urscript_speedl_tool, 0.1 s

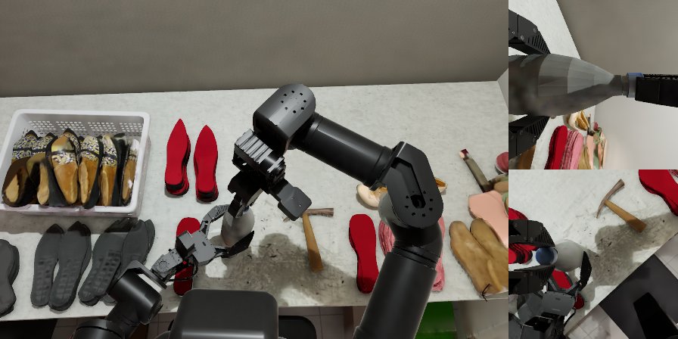R -26 869 290, -13 99 -1, -67 -9 -73, 30. L -28 1016 301, 77 18 61, 61 6 -79, 86. Camera 1188, 0 91 41, 100 0 0

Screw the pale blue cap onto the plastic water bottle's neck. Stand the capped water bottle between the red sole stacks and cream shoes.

speedl(in_tool([0.005, -0.001, 0.002, -0.03, 0.00, 0.66]), a=5) # right
rq_move(255) # right
speedl(in_tool([-0.011, -0.007, -0.002, 0.02, 0.00, -0.02]), a=5) # left
rq_move(151) # left
